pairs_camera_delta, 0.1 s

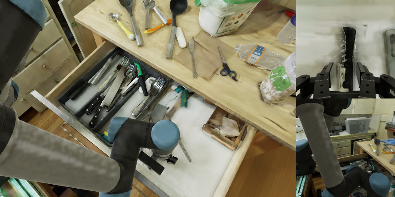R 45 224 755, -1 45 89, -81 -53 26, 34. Camera 612, 1 -45 -89

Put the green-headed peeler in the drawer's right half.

position x=+0 y=-35 z=-68 rotation rx=+0.0 ry=+0.1 rz=-0.1 grip=-1
